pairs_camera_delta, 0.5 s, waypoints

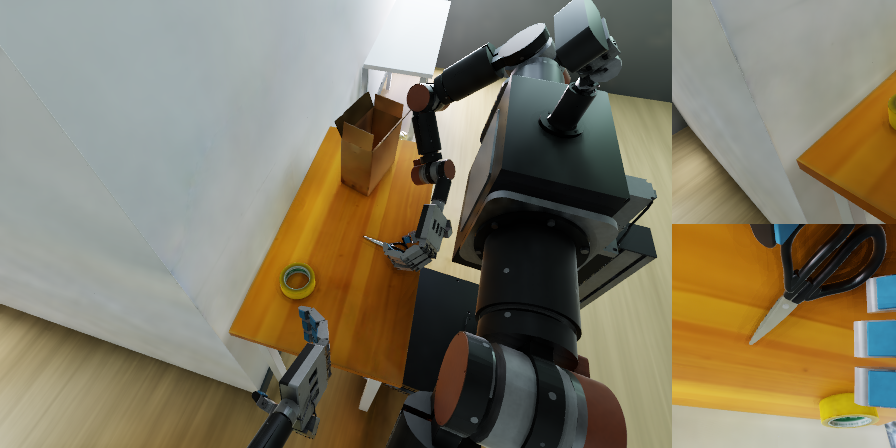R 213 73 1091, -73 8 68, 56 -49 67, 52, tips -99 -57 141, -115 -134 143, -79 -137 136, -53 -153 133. L -140 322 733, -88 -8 48, 37 -75 55, 144, tips -104 36 147, -157 205 127, -127 221 127, -94 233 128. Camera 942, 0 -61 -79

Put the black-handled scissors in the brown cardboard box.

R: position x=+39 y=+0 z=+1 rotation rx=+0.0 ry=-2.5 rz=-3.5 grip=-1 thumb thumb_x=+1 thumb_y=-1 thumb_z=+0 index index_x=+0 index_y=+0 index_z=+0 | L: index index_x=+0 index_y=+0 index_z=+0 middle middle_x=+0 middle_y=+0 middle_z=+0 ring ring_x=+0 ring_y=+1 ring_z=+0
